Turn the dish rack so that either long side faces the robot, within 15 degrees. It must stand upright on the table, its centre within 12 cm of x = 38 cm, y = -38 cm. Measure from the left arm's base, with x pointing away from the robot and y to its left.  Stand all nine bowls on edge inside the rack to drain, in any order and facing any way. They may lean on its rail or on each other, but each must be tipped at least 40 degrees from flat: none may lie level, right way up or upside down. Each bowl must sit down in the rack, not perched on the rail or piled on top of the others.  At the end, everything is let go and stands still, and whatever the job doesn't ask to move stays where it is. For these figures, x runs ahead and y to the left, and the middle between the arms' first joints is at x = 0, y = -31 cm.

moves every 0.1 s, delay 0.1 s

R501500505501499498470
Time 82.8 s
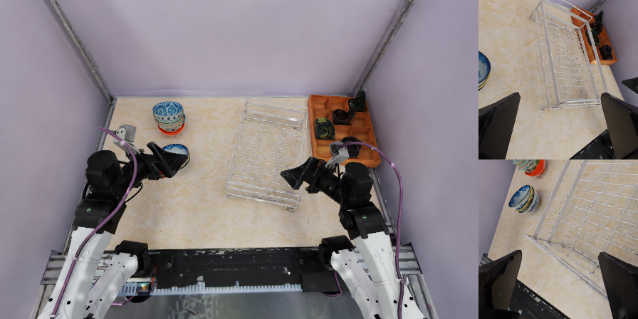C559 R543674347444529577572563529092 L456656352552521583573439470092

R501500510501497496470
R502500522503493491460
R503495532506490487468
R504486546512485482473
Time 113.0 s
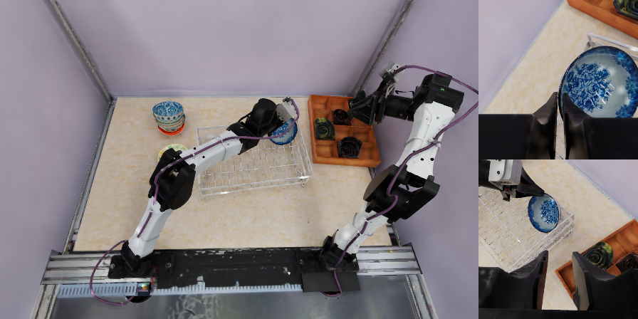C559 R588648388424530557560502580030 L539683409557535574562541433004

L503537507496501500498
L502536508496501500498
L502534508496501500498
L502534508496500500498
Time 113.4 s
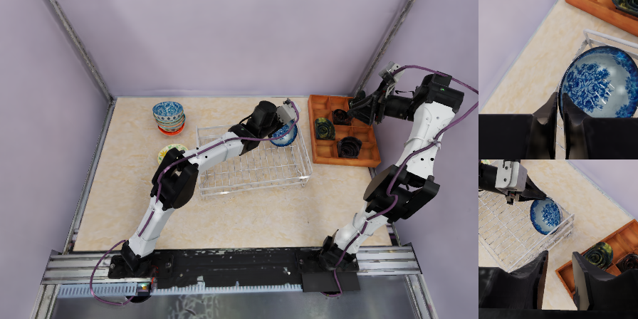C559 R588648388424530557560502580030 L540687410557536574562540432004

L502531508496500500498
L502527507497500499498
L502523507497500499498
L502519507
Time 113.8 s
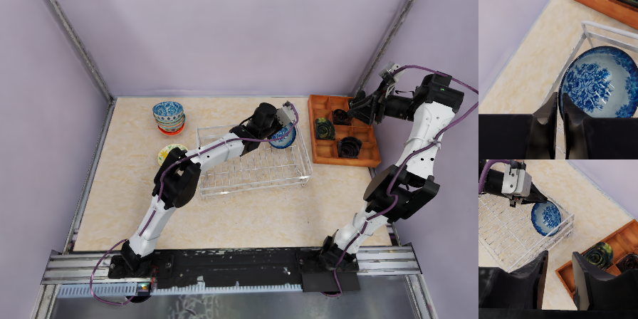C559 R588648388424530557560502580030 L540690411557538573561540432004

L502518506
L502519506
L502519506
L501518506
L501514503
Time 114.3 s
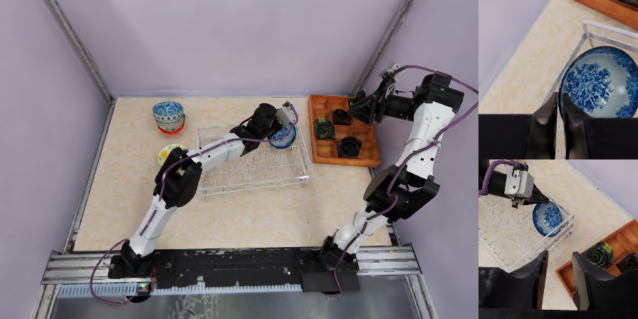C559 R588648388424530557560502580030 L540692412557537573562539432004

L500514499
L500513496497501502498
L500513495497501502498
L500513495497501502498
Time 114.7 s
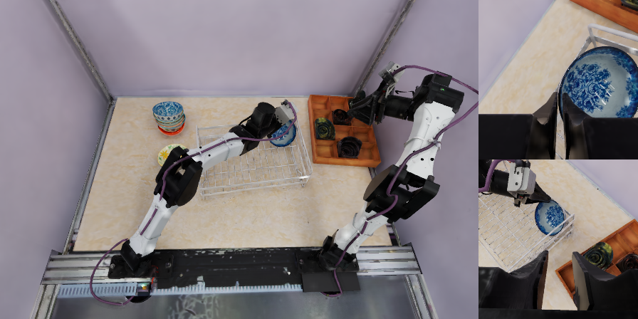C559 R588648388424530557560502580030 L540692413558535574563538432004

L500513495497501502498
L500512496498501502498
L500512496498501502498
L500512496498501502498
L499512497498501502498
L499512497498501502498
L498512497498501503498
L498512497497500503498
L497511497497500503498
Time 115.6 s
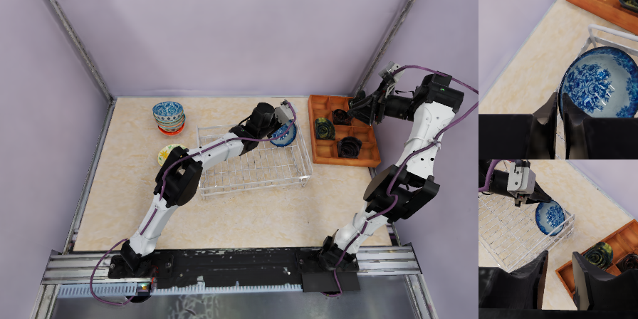C559 R588648388424530557560502580030 L540692414558534574563538432004

L497512497497500503498
L497511497497500503498
L497511497497500503498
L497511497497500503498
L497511498497500503498
L497511498497500503498
L497510497498500503498
L498510497498500503498
L498510497498500503498
L497510498498500503498
L497510498498500503498
L497510498498500503498
L497510498498500503498
L497510498498500503524
L497510498498500503524
L498508498498500502520
L504484503503500497500
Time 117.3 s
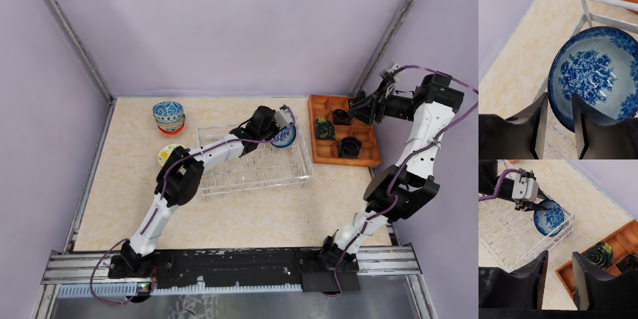C559 R588648388424530557560502580030 L538701412555544571561537430026

L509463506507500493500
L509459507508500492500
L509459507508500492500
L509460507508500492500
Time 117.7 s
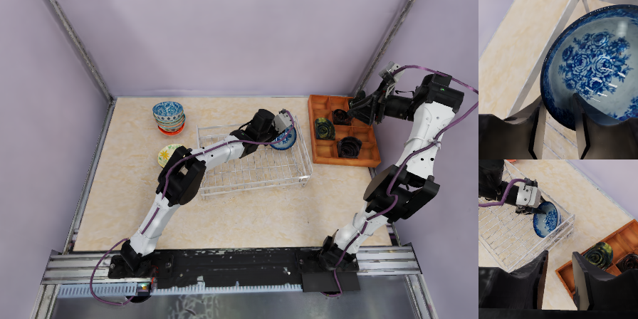C559 R588648388424530557560502580030 L537705411554547570560537429027

L508461507508500492500
L507464506508500493500
L505469505507500494500
L502471503505499495500
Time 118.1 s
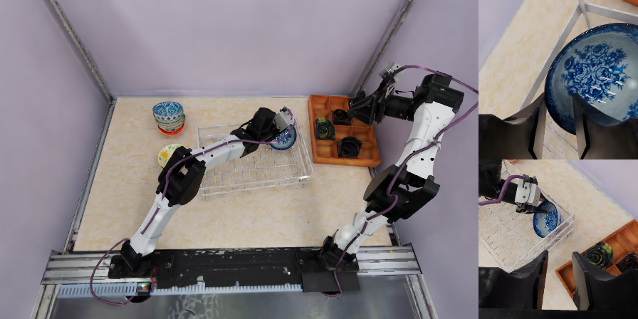C559 R588648388424530557560502580030 L539702412556543570560537429027

L500472501504499496500
L498472497503499498500
L497476493
L490476492500496499500
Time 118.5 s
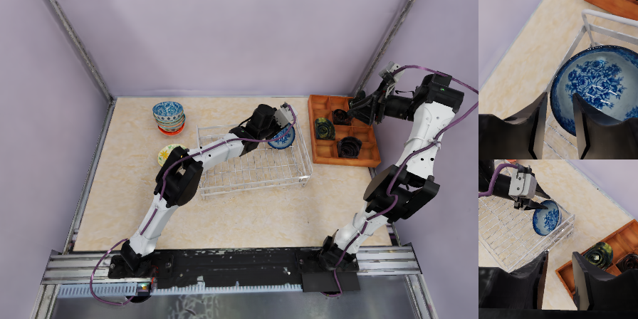C559 R588648388424530557560502580030 L540694412558538572562537431027

L482475491498493500500
L467478493495487500500
L454484495493482500500
L438496500489476500500
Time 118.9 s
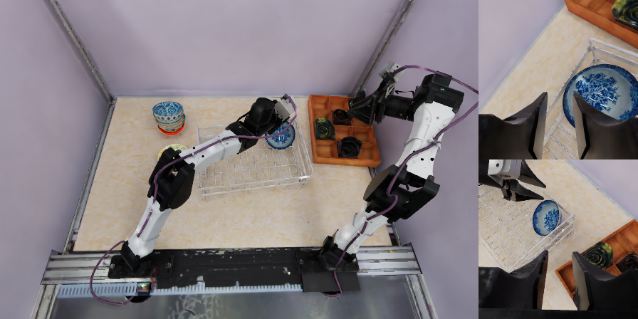C559 R588648388424530557560502580030 L538680410558532575566536434027

L426504505487471499500
L413514512485466498500
L401521517484462497500
L396525519484459497500
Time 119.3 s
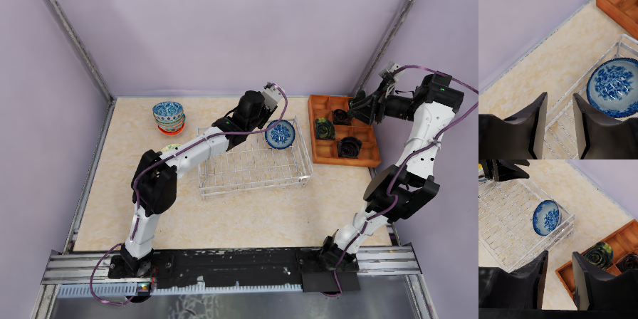C559 R588648388424530557560502580030 L522671410542533584582527449027

L395527516484459496500
L397527513484459496500
L397528510483460495500
L397527509483460495500
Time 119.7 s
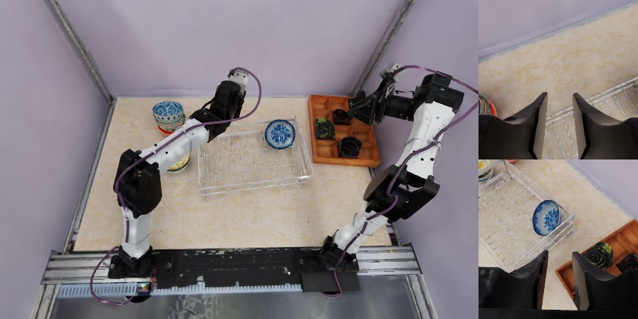C559 R588648388424530557560502580030 L494670416514539591597514479027

L397527507483460495500
L398522506484460495500
L400517505485460494500
L403520505484460495500
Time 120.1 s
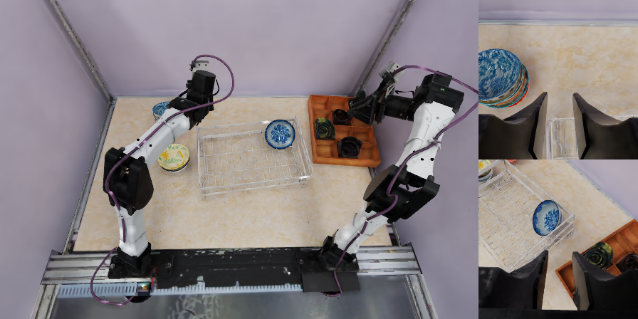C559 R588648388424530557560502580030 L466671421486548586599504514027

L405529504482461495500
L413545502480465497500
L421557497477469498500
L434558492478475500500
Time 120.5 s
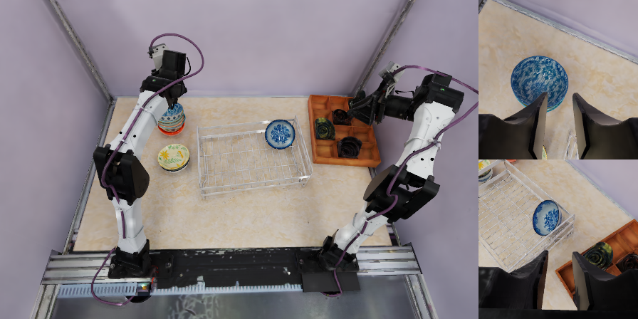C559 R588648388424530557560502580030 L440665426464554576588493546027

L446551492480479500500
L460545489483484501500
L469541490485488502500
L478540489486492503500
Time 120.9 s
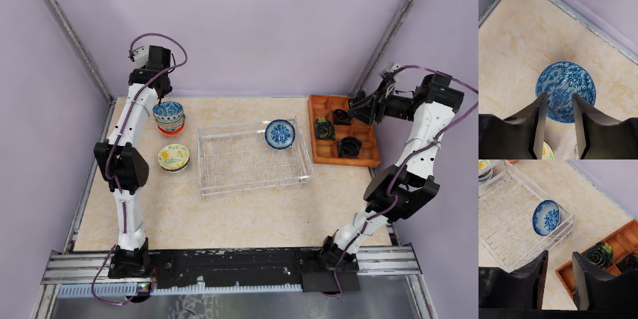C559 R588648388424530557560502580030 L427670427455562565579492561027

L483538490487494504500
L485535492488495505500
L485535493488495505500
L485534493488495505500
